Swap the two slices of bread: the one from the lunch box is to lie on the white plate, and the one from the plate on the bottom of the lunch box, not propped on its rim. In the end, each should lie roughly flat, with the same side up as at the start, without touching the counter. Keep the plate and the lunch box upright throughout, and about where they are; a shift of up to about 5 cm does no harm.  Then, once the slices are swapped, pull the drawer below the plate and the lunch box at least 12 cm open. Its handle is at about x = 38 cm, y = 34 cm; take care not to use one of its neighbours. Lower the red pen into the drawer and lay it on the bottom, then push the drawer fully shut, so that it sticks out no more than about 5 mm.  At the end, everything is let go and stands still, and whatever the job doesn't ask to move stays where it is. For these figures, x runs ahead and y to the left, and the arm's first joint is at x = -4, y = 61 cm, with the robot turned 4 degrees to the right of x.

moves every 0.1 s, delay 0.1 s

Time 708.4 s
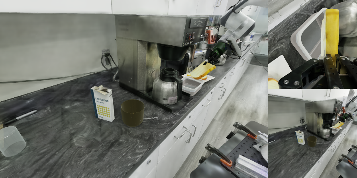C528 R616568453434566463432427493010e648470371

R478494510502471501491
R478495510502471501491
R485494511502479500491
R487494512502481499491
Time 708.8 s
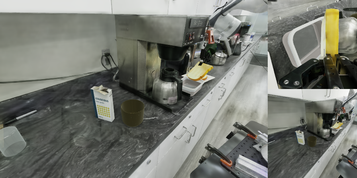C528 R608568452445564447438426475010e646477379

R489493511502482499491
R490492510502483500491
R493492510502487500491
R494493510502489499491
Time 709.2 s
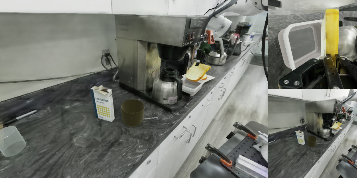C528 R604568451454564438444425465010e643482383

R495493510502489499491
R495492509502489499491
R493492509502488499491
R493492509502488499491
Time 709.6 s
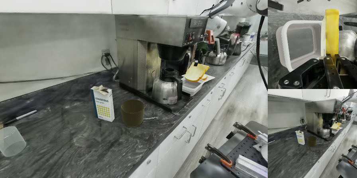C528 R602569451459563434448425460010e641485386

R494492510502490499491
R497493510502493499491
R500493510502496499491
R502492510502497499491
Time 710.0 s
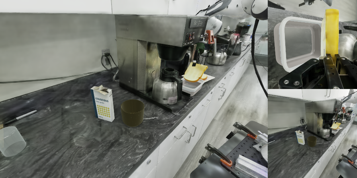C528 R599569451464563431452424456010e640488388

R503491509502498499491
R503491509502498498491
R503491508502498498491
R502492507502498499491
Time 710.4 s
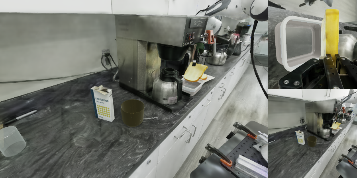C528 R599569452464563431452424455010e639489389

R500494505
R500498503
R499500501
hold
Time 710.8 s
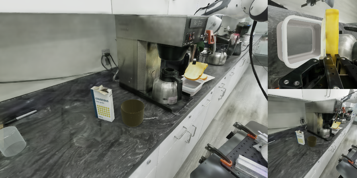C528 R600566454466565432453426453010e639490389

hold
hold
hold
hold
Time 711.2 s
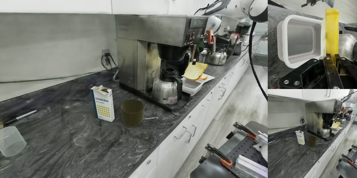C528 R600567454466565431453425453010e639490389

hold
R494510494
R488520489501500499491
R483531484
R481536481
R486528482
R489524484502500499491
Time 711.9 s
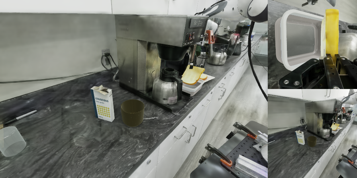C528 R595575451467564431452426453010e637490389

R492519486503500499491
R495514488503500499491
R497513488503500499491
R498511489503500500491
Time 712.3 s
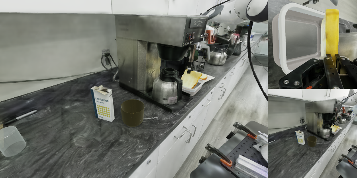C528 R592580448468565431451426453010e636490389

R498510490503501500491
R500507491503500500491
R499507492503500500491
R499507492503500500491
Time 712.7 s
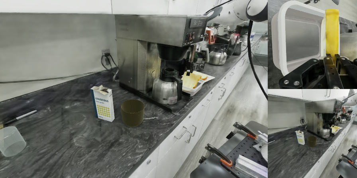C528 R591584447469565431451426453010e635490389

R499508492504500500491
R499509491504500500491
R499507491503500500491
R501504492
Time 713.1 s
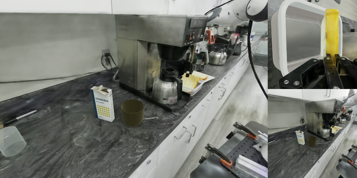C528 R590586446469566431451427453010e635489389

R501501494
R502500495503500500491
R502500495503500500491
R502501495503500500491
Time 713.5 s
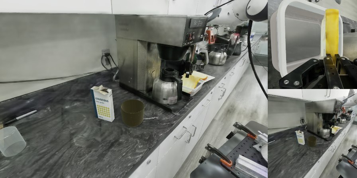C528 R589586446469566431451427453010e634489388

R502501494
R502501494
R502501495
R501502497
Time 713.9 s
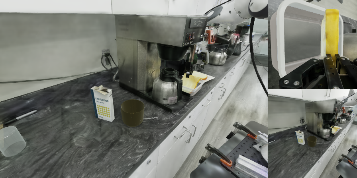C528 R590586445469568433451428451010e635487387

R501502499
hold
hold
hold
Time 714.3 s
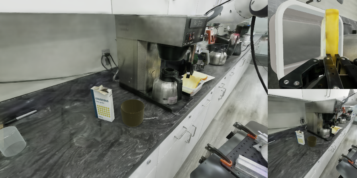C528 R590586444469568433451428451010e635486386

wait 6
R499500501500500501533
R499500501500500501533
R499500501500500500531
R499500501500501500523
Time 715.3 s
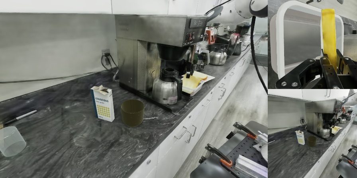C528 R590586444469568433451428450024e635486386

R499500501500501500514
R499500501500501500506
hold
hold
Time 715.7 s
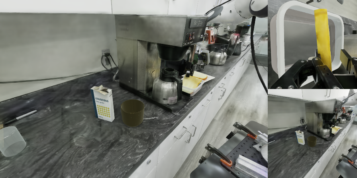C528 R590587444469568433451429450042e635486386

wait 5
R502504503504500496500
R506507505508500492500
R510510505512501488500
R514511502514500485500
R516508498515500484500
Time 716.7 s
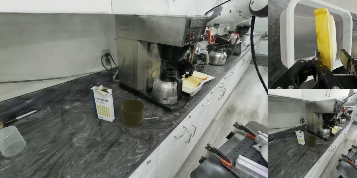C528 R591590448471574439447435446042e634485385

R517506496516501484500
R519504495516502486500
R522503493515502488500
R525500491513502491500
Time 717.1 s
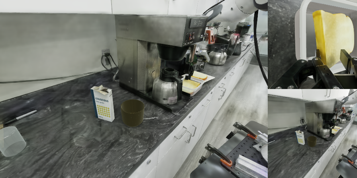C528 R594594452480585452439451438042e632480381

R526498490512502493500
R523487490511501492500
R520477491510500491500
R519476495510499488500
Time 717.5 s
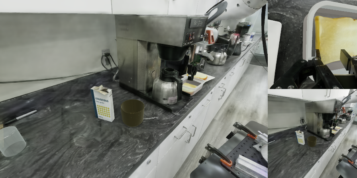C528 R599594453483591463434461435042e632474375

R518479499511499487500
R516486499509499489500
R515493499508500490500
R515498499506500492500
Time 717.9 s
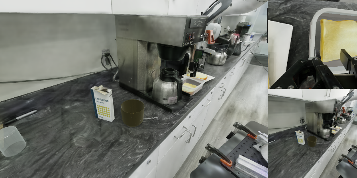C528 R603588456491595471432474432042e632470370

R515500499505500492500
R514500498505499493500
R513499499505499493500
R512499498505499493500
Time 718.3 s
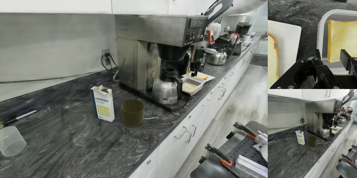C528 R606589458496597476430480431042e632469369

R511498498505499493500
R508497496504499494500
R506497494502499495500
R505496492501499496500
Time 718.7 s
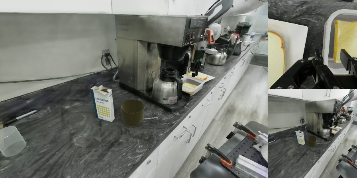C528 R608589460500598479430485430042e631469369

R505496492501499497500
R505496492501499497500
R505496492501499497500
R503496492
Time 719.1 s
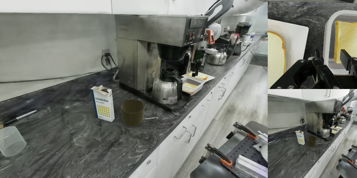C528 R609589459501598480430486430042e631469368

R502497494
R501499496
hold
hold
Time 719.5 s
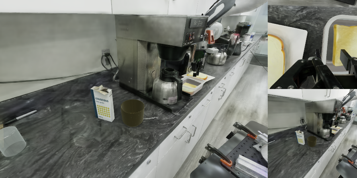C528 R609588457503598480430488430042e631467366

R500501502
R500501502
R499501502
R499501502
R499501502
R499501502
R499501502
R499501502
R502511501502502498486
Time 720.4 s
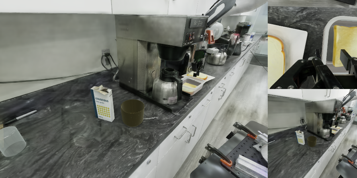C528 R610588457503598480430488430042e631467366

R504522500503504497486
R504521499503503497489
R504525496502503497500
R503523497501502498500
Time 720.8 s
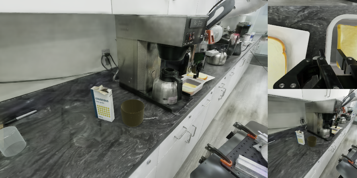C528 R610592458504598483428491431028e631468367

R503517497
R502517498
R502516498
R501515498
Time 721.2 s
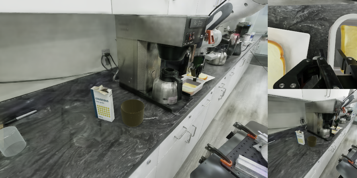C528 R611597457505599484427492432028e630469368

R501512498
R501511498
R501510499
R501511499
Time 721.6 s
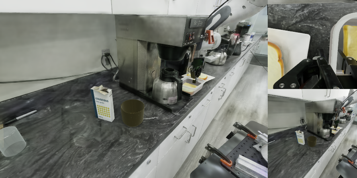C528 R610601457505599484427492432028e630470370

R501512498
R501512498
R501509498
R501506498
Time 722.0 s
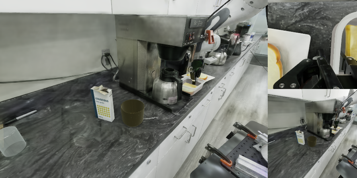C528 R610603457505599484427492432028e630471371

R501503498
R501502498
R501502499
hold
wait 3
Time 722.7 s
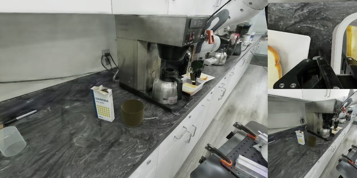C528 R611604457505599484427493432028e629471371

hold
R500500500500500500472
R500500500500500500472
R500500500500500500475
R500500500500500500484
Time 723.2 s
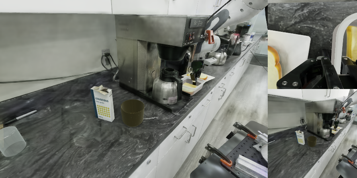C528 R611604457505599484427493432016e629471371

R500500500500500500493
R500500500500500500495
R500500500500500500495
R500500500500500500495
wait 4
R504500497500507500495
R507500495500514500495
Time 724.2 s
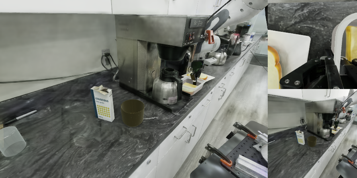C528 R611604457505599484426493433006e629471371

R510500492500520500495
R511501489500523501495
R510501487500524501495
R509501486501525501495
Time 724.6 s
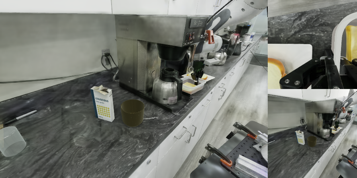C528 R614604456504598483416494446006e630471371

R508501485501526501495
R506501484501526501495
R504501483501526502495
R503501483501526502495
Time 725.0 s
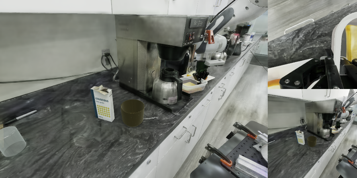C528 R617604453500598483406494467006e631469368

R502501483501526502495
R501501483501526501495
R500501483501526501495
R499501482501526501495
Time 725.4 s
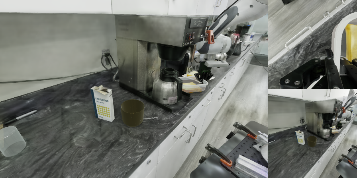C528 R619605449496599483401494491006e632467365

R499501482501526501495
R499501481500526501495
R499501481500526502495
R499501481500526502495
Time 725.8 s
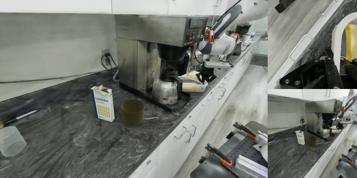C528 R619604445492599485401495515006e633464362

R499501481500526501495
R498500480500526501495
R497500483500519501495
R497500484500517501495
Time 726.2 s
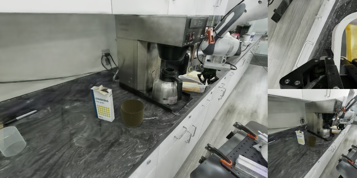C528 R620605441489599488407494535006e634463359

R497500485500517501495
R497501487500517502495
R497501487500517502495
R497500487500517502495
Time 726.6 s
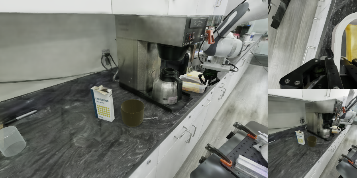C528 R619605438488599490414494551006e634461356

R496500486500517501495
R496500487499513501495
R497500489499509501495
R498500492499505502495
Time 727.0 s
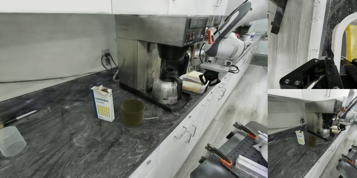C528 R619604436487599493422494562006e634460354

R498500494499503502495
R499500495499502502495
R499500495
R499500496
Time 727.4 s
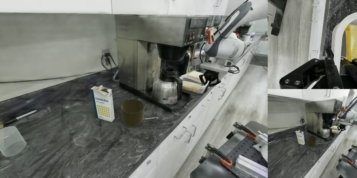C528 R618605435486599493423494564006e634460353

R499500496
R499500496
R499500497
R499501497
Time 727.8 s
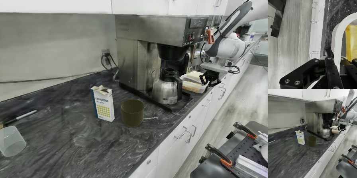C528 R618604435485599493425493565006e635460353

R499501498
R499501498
hold
hold
hold
